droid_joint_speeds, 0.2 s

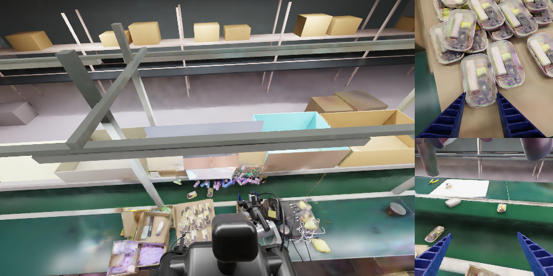R joints 10 -20 6 -135 -9 39 -82, 441 -214 236, 95 16 -26, 17 -99 1, 103. L joints 34 48 -34 -129 -26 36 34, 190 229 16, 65 -13 -75, -19 -98 0, 50. Camera -73 49 1337, 70 -1 -71, -4 -100 -3

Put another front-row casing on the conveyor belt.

[0.00, 0.00, 0.00, 0.00, 0.00, 0.00, 0.00, 0.00, 0.01, -0.01, -0.01, -0.02, -0.01, 0.02, 0.01, 0.68]
